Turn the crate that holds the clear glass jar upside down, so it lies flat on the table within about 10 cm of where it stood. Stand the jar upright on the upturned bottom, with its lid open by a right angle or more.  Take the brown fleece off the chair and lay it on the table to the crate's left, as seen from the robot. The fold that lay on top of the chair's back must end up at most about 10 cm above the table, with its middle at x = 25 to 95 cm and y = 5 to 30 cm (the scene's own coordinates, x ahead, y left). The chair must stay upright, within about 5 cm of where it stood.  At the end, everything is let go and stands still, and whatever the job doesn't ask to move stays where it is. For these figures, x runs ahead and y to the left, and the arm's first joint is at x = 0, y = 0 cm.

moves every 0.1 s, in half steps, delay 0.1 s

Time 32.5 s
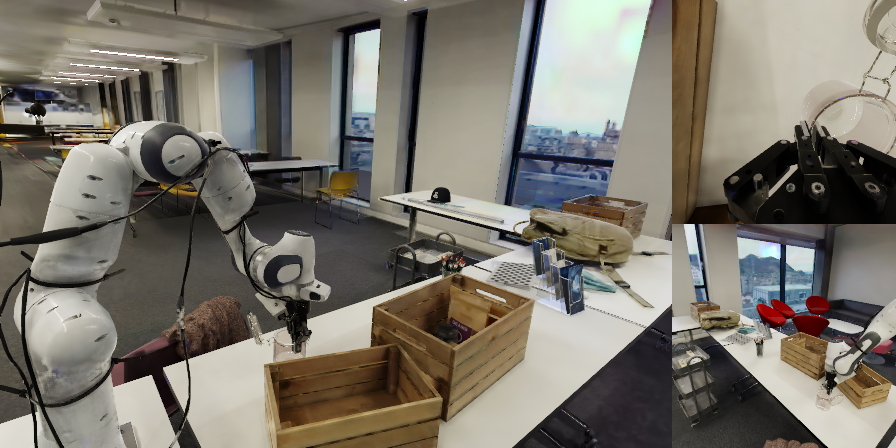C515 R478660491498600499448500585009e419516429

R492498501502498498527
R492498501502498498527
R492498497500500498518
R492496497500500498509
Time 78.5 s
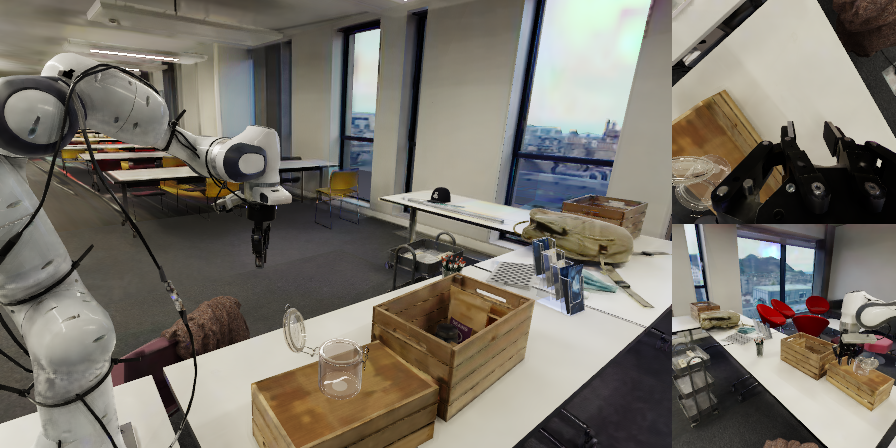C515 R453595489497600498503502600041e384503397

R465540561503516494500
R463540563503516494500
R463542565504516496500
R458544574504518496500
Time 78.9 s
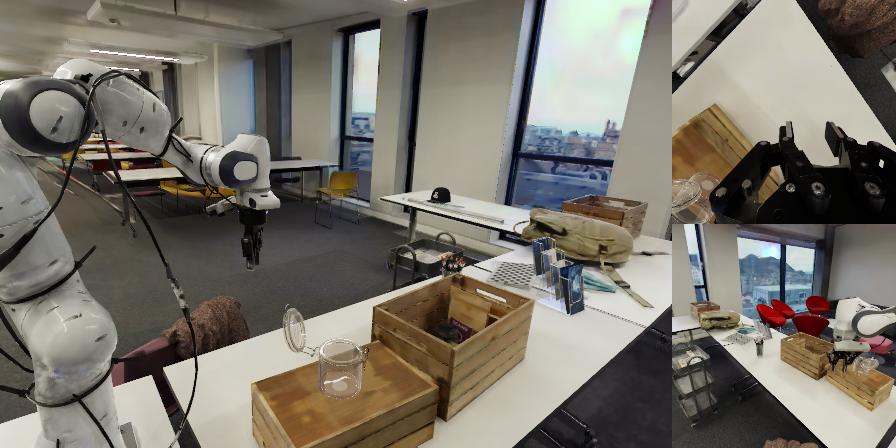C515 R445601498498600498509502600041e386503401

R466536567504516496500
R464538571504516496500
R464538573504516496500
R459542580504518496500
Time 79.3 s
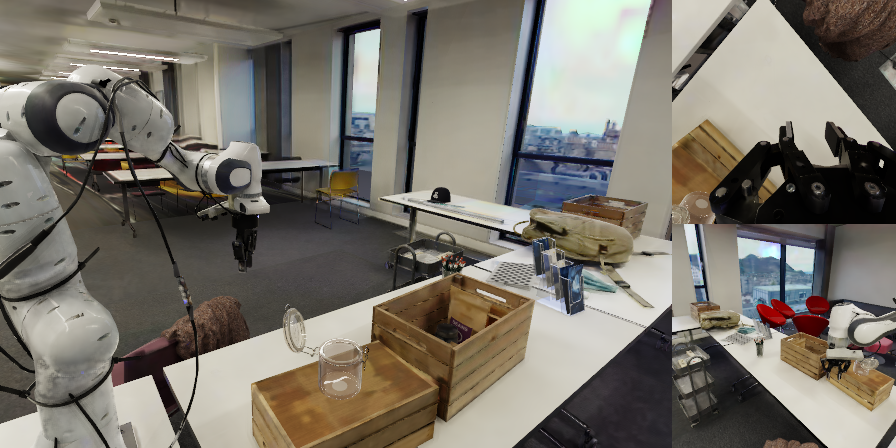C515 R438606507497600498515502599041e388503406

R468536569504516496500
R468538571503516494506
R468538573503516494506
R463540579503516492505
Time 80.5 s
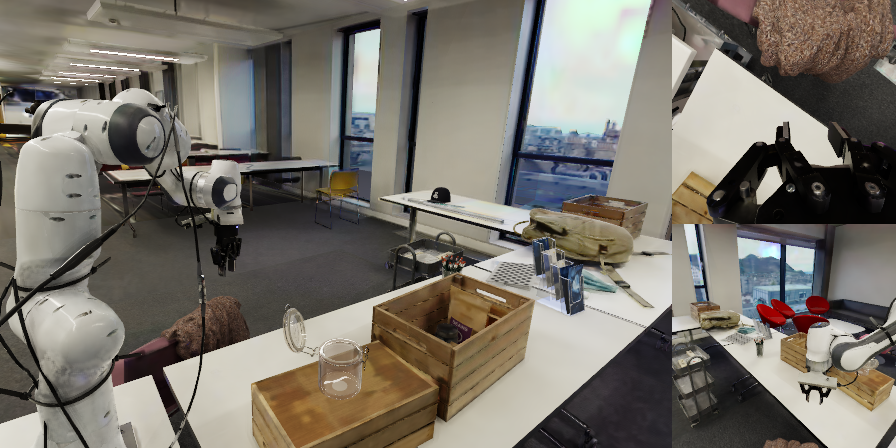C515 R418620533498600498533503595047e398509426

R464536573506514496500
R462538575504514496506
R461538580506514496506
R457540586506514496505
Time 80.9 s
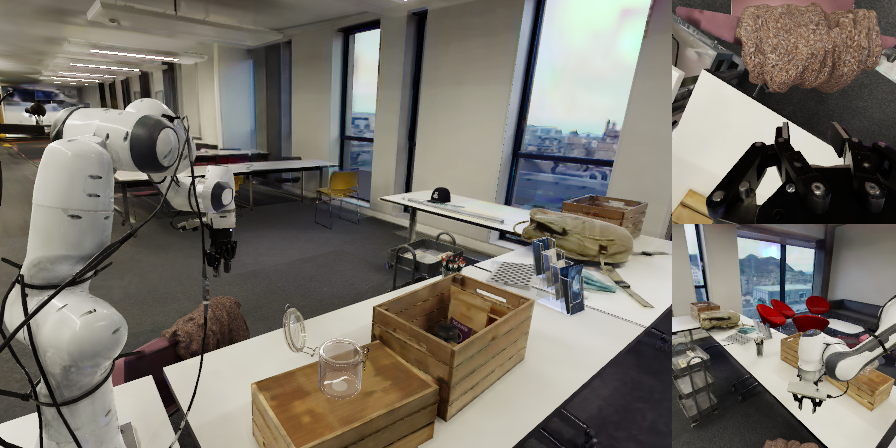C515 R411625541498600497538503592054e401513434

R460534576506512496500
R464532571506512496500
R471528563506512496500
R477524558506512496500
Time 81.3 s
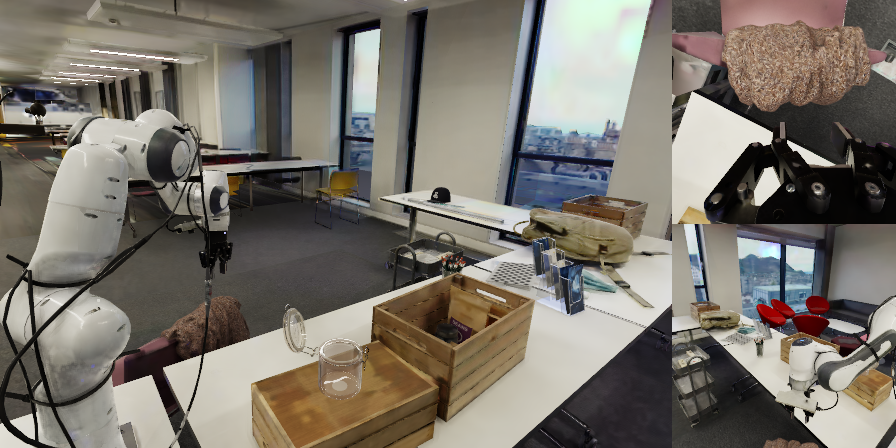C515 R405630550498600498542503591054e402517441

R482520550506510496500
R486518543504508496500
R489514537504506496500
R491512533504506496500
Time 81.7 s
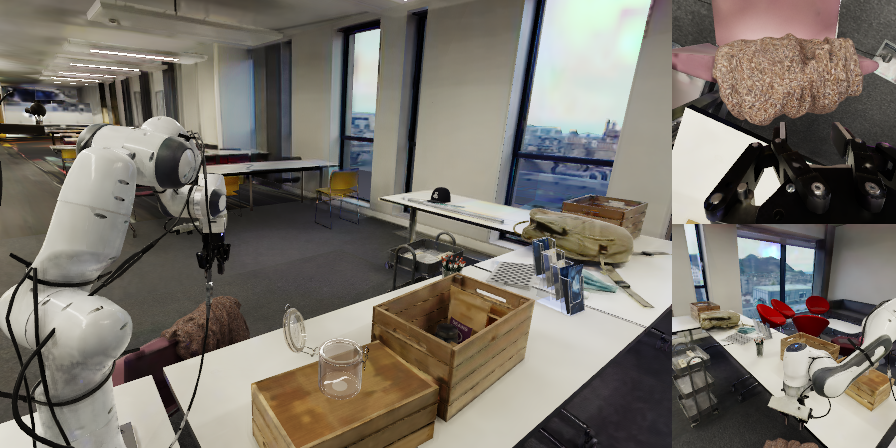C515 R401633555498600498545503589054e402521445

R492510529504506496500
R492508525504506496500
R492508525504506496500
R496506520504506496500
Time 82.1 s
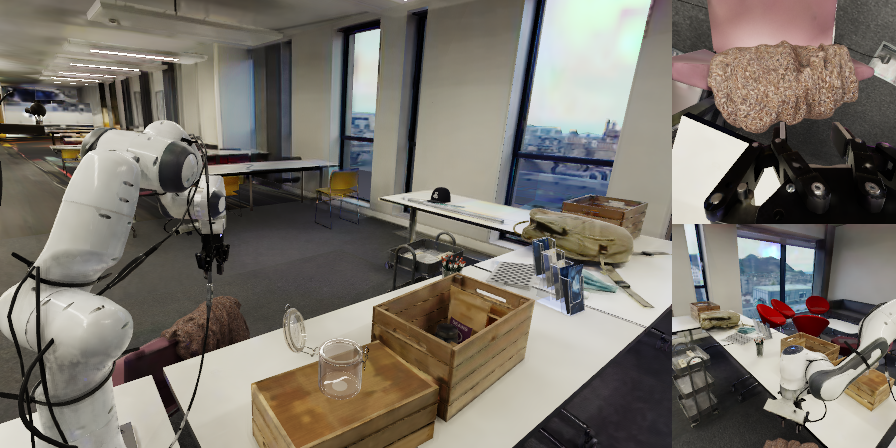C515 R400634558497600499547503588054e402523448

R497504516503504494500
R501502512501504494500
R503502510501504494500
R503500508502502496500
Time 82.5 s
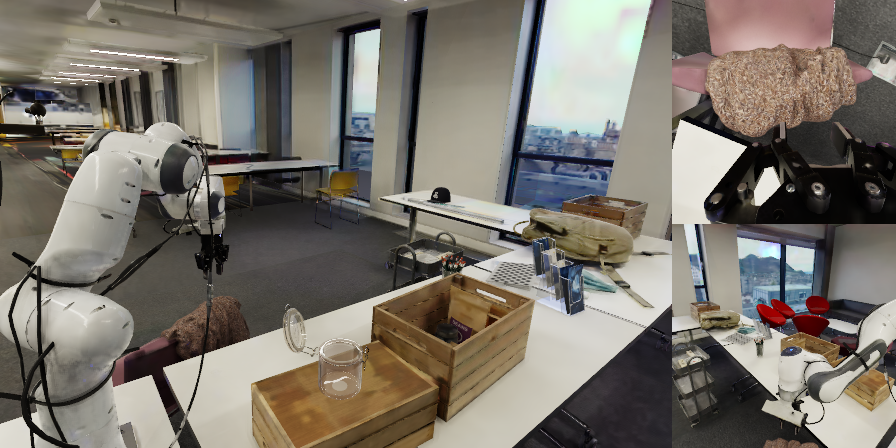C515 R399635559498600499547502588054e402523449

R503500506
R502500504
hold
hold
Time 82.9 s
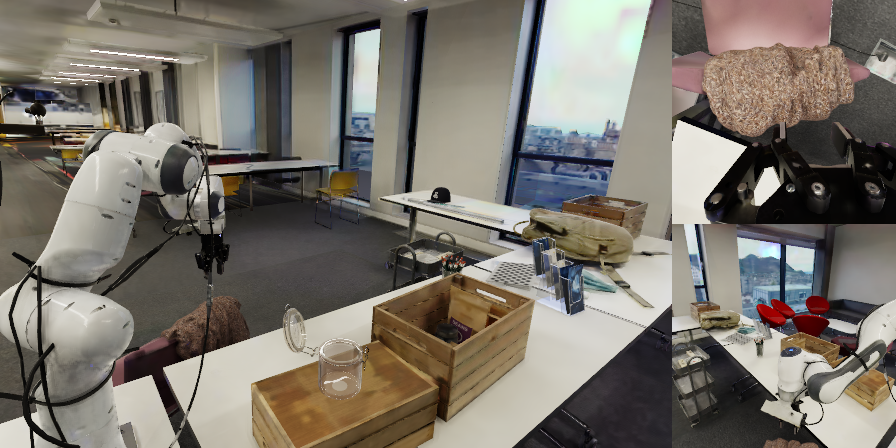C515 R399635559499600499548501588054e402524449

hold
hold
hold
R496530504
R495560506
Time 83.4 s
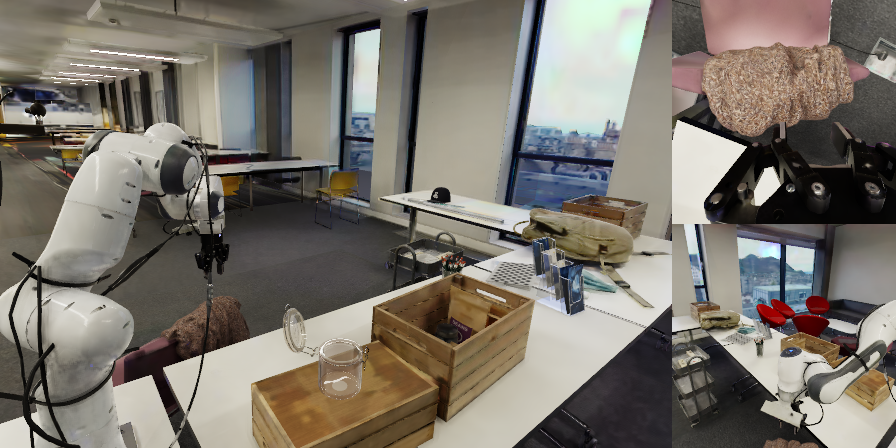C515 R399635559500600499548501588054e402525450

R493588511502498500500
R493578513
R493584513
R495580512504496500500
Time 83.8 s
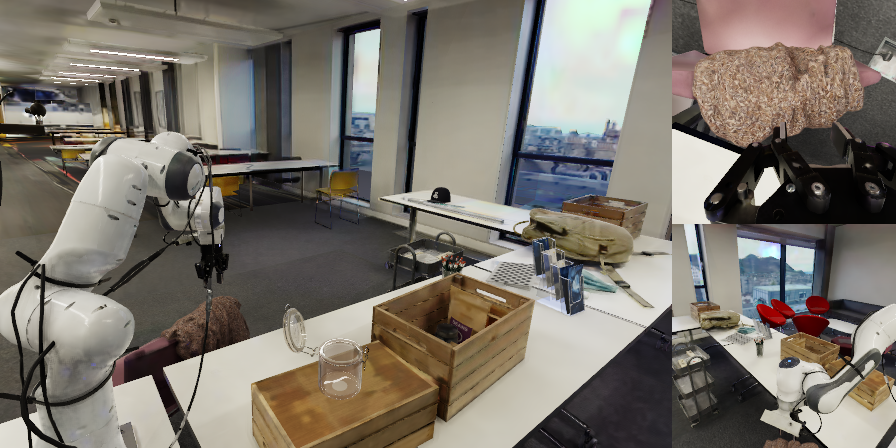C515 R398647560500600498547502588054e403528454

R495574512
R497566510
R499558510
R501536510
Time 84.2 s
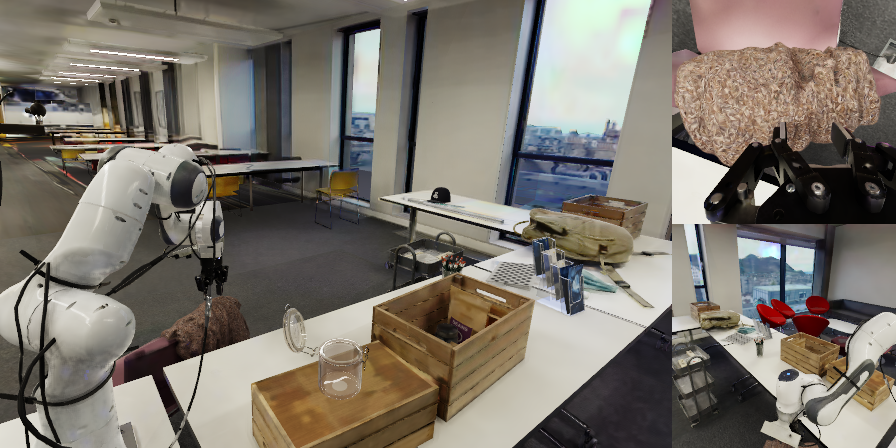C515 R398657560500600498546502589054e404533458

R501530510
R501526510
R501526508
R501520508
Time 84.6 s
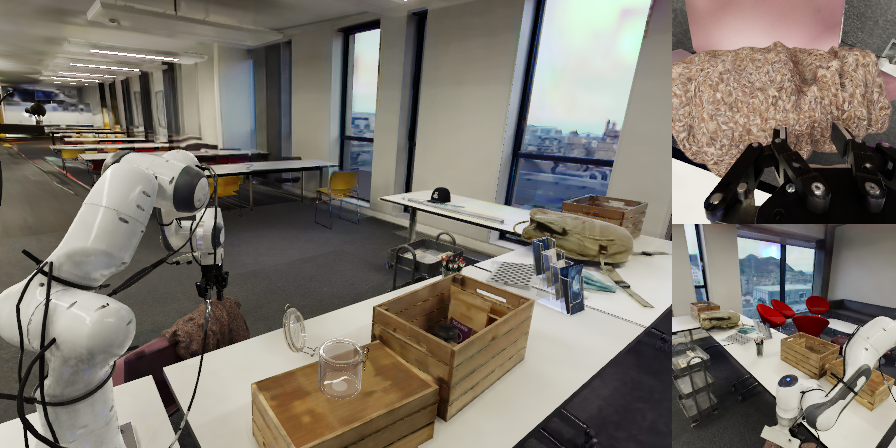C515 R398662560500600498546502589054e404535460

R501518508
R503516508
R503518508
R501520506
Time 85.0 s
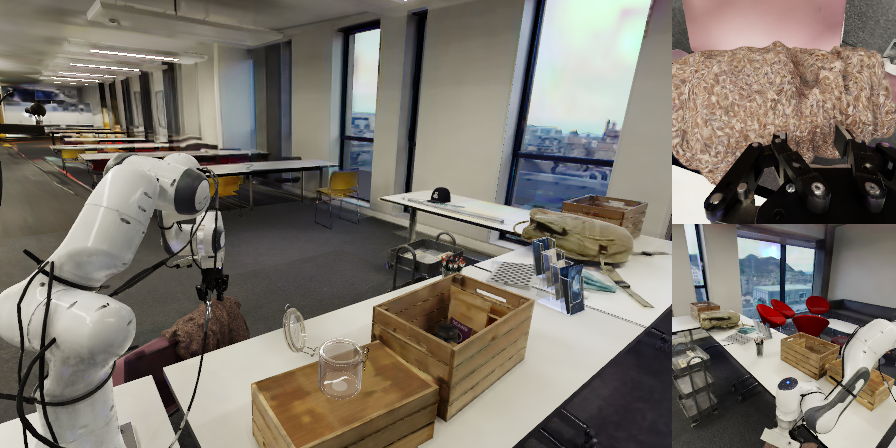C515 R398665560500600498546502589054e404537461

R501522506
R501516506
R501510508
R501504508
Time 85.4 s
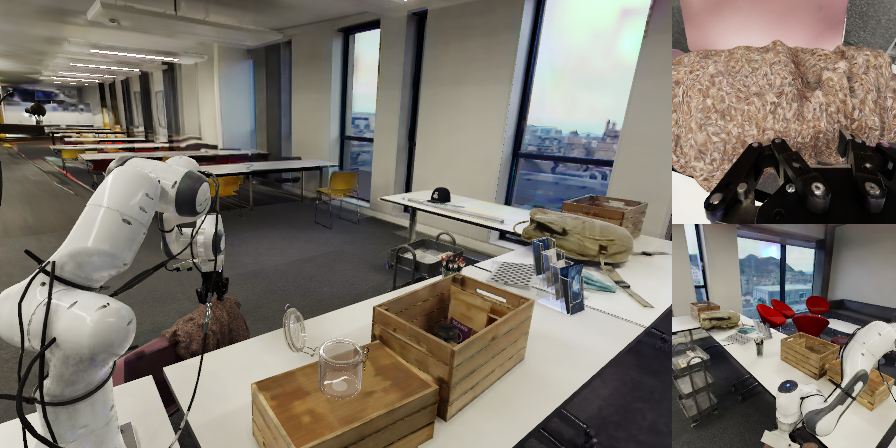C515 R398667560500600498546502589054e404538461

R501500508504500500460
R501500506504500500460
R503500506504500500460
R502500504502500500460
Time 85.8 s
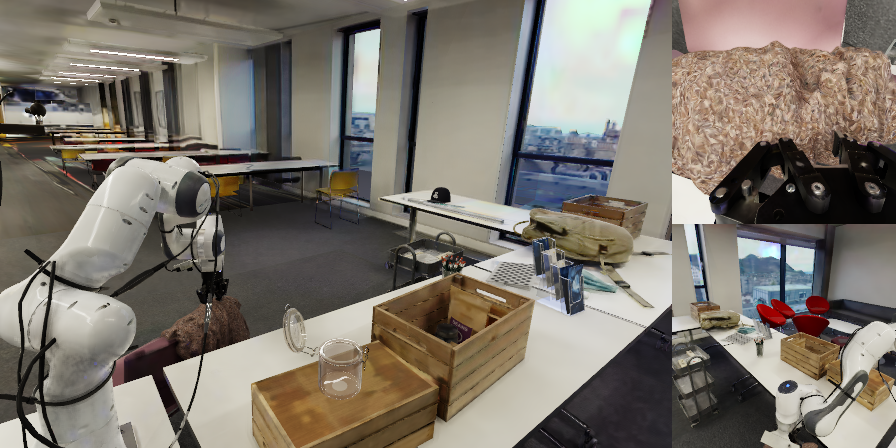C515 R398667561500600499546501589033e404538462

R502500502502500500467
R502500502502500500475
R502500502502500500476
R502500502502500500476
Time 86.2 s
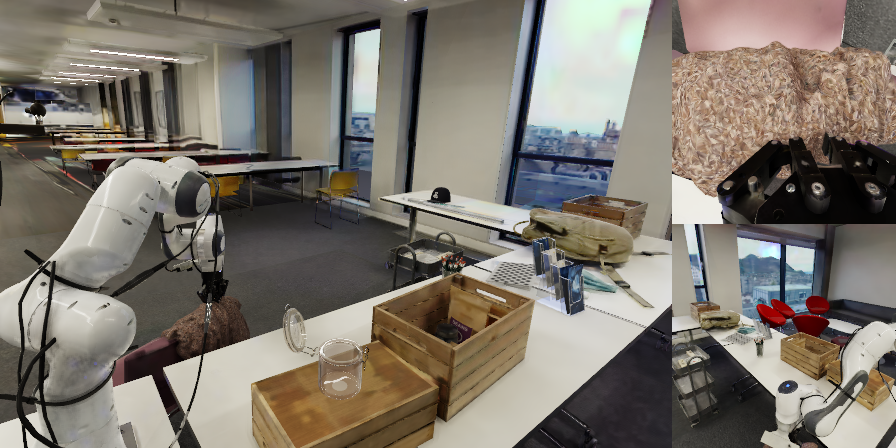C515 R398667561500600499546501589024e404538462

R502500502502500500476
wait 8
R502480502
R502460502
R502442502
R502422500
R500408498
R497400492
